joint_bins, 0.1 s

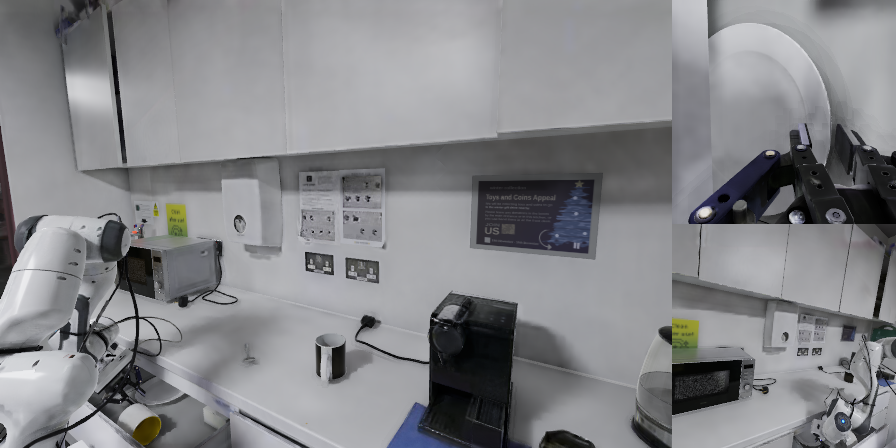R joints 41 33 16 -127 -75 137 34, 338 385 -168, 49 -24 -84, -86 -3 -50, 26. Camera -100 -776 551, 80 58 -13, 58 -81 -2

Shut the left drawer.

128 122 131 125 133 126 125 76
